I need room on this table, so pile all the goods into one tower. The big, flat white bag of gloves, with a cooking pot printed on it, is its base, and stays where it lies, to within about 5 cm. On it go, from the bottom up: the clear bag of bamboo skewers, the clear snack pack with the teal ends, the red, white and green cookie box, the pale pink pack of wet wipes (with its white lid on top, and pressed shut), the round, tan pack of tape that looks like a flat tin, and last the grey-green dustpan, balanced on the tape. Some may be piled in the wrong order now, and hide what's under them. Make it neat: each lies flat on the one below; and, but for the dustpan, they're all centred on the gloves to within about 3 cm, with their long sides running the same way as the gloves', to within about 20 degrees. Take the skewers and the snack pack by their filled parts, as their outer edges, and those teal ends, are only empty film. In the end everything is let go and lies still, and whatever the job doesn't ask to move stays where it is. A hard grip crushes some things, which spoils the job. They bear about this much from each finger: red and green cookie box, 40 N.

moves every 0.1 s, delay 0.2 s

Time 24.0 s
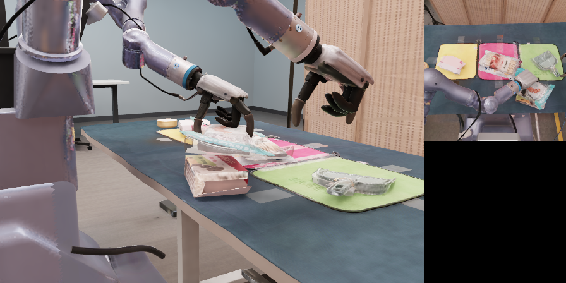C512 R551525423480576561595501530098e498423374 L506537449496584446597490477096e445462527

L502500506
L503501511500499500490
L506502522500497500490
L508503530500496500490
L510503535500496500490
L509504535500496501490
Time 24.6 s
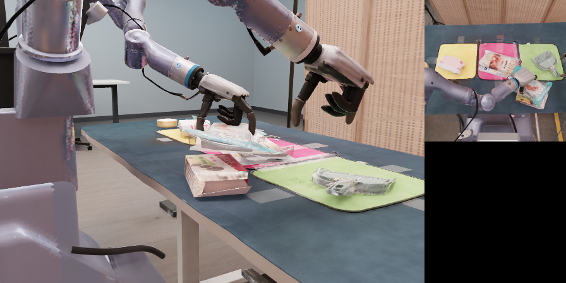C512 R551525423480576561595501530098e498423374 L508537455498584446597489479096e443461530

L509504535500496501490
L509503535501496501490
L509503534501496500490
L509503534500496500490
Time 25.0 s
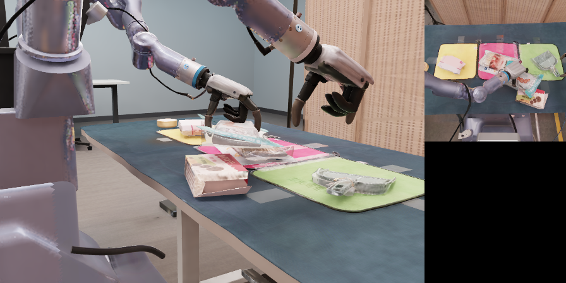C512 R551525423480576561595501530098e498423374 L512538469501584446598489485096e439460536

L509503534499496500490
L510502534500496500490
L509502534500496501490
L509502534500496501490
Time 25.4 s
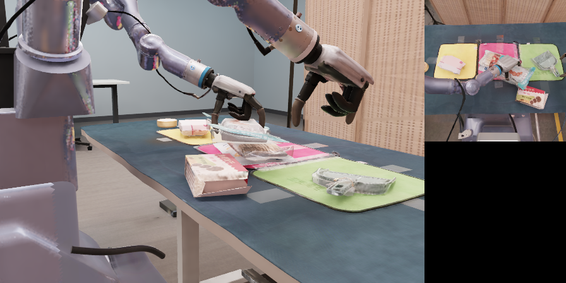C512 R551525423480576561595501530098e498423374 L516539482504584446599489490096e434460541

L509503534500496500490
L509503533500496500490
L505502520
L504502517
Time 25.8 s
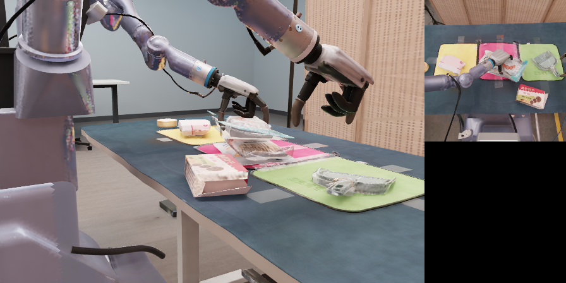C512 R551525423480576561595501530098e498423374 L520539496507584447599489496096e430461545

L504503518499498501490
L504504521500497500490
L503506513
L502508509499499501490e497507499
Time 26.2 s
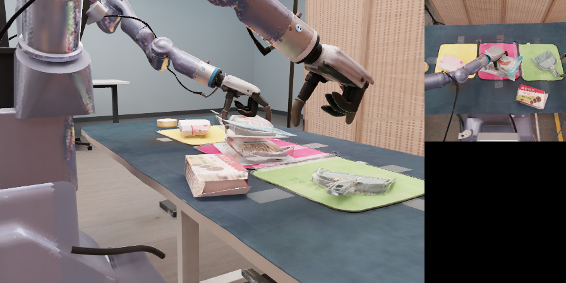C512 R551525423480576561595501530098e498423374 L523539504509584447599489499096e428462546

L501508507e499505499
L500506505
L499507502
L499508501
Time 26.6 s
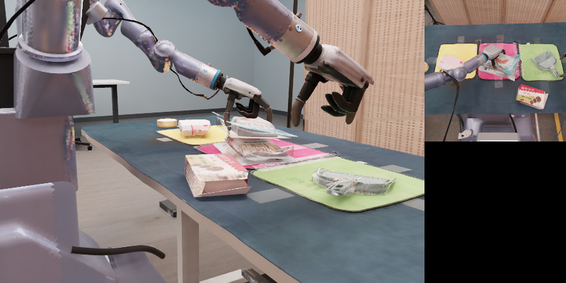C512 R551525423480576561595501530098e498423374 L524541508509584447599489500096e426465546

L498509500
L498509500
L499508500
L499505500
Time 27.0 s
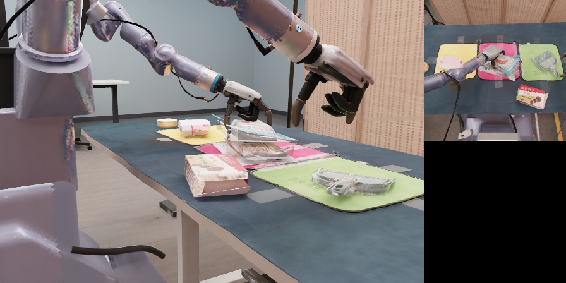C512 R551525423480576561595501530098e498423374 L524543509509584447599489500096e425468546

L499502499
L499501499500499500514
L499501499500499500513
L499501500500500501511
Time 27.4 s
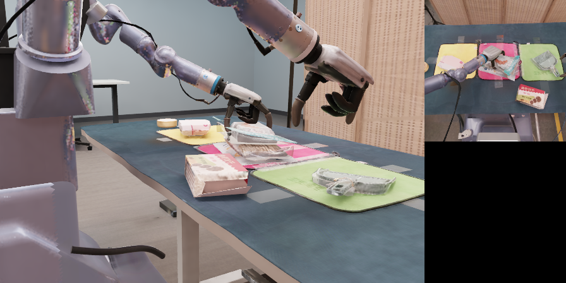C512 R551525423480576561595501530098e498423374 L524545509509584447599489500096e424470545

hold
hold
hold
hold
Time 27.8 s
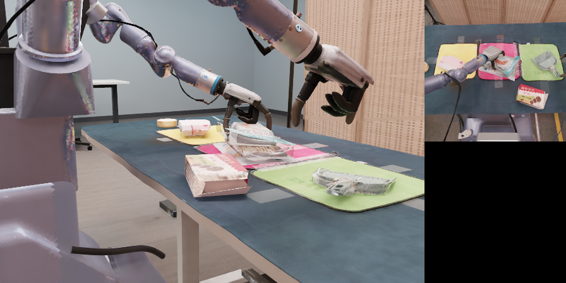C512 R551525423480576561595501530098e498423374 L524545509509584447599490500099e425469545

hold
hold
hold
hold
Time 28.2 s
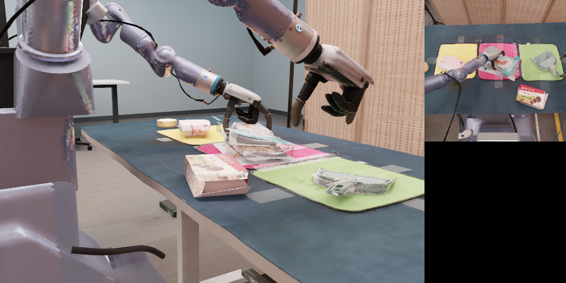C512 R551525423480576561595501530098e498423374 L524545509509584447599490501099e425469545

R495502502501500501500 L499499500
R490503504 L498497500
R479506507502500504500 L498488500
R471509509503500506500 L499480500
R467511510503500507500 L500474502
R467512510503501506500 L499473504
